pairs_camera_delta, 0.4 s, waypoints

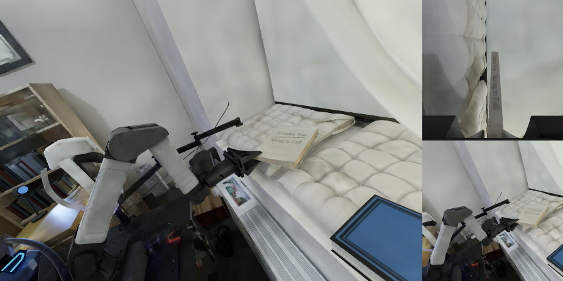R 162 56 529, 85 -48 24, -35 -83 -43, 22. Camera 446, -37 -82 -43

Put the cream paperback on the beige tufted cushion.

position x=+38 y=+43 z=-97 rotation rx=+5.6 ry=+12.0 rz=+6.9 grip=-22
